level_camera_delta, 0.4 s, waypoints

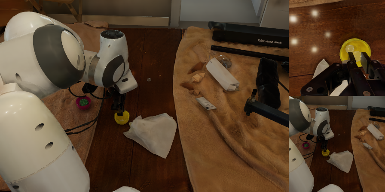R -103 830 764, 0 100 0, 20 0 98, 19. Camera 892, -1 70 71, 100 2 0

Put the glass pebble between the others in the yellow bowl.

R501516501500500500481
